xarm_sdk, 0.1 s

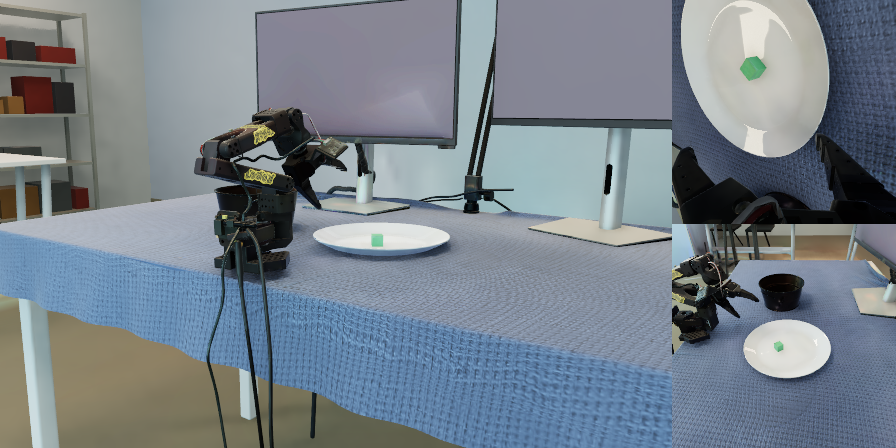R 133 -24 99, 47 -10 -87, -86 17 -48, 75. Camera -716 -596 240, 83 53 -18, 54 -84 0
arm.set_servo_cartesian([133.1, -23.8, 99.2, -151.0, -0.5, -101.4])
arm.set_gripper_position(550)

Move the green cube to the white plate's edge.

arm.set_servo_cartesian([168.5, -39.1, 83.9, -157.6, 2.6, -110.3])
arm.set_gripper_position(344)
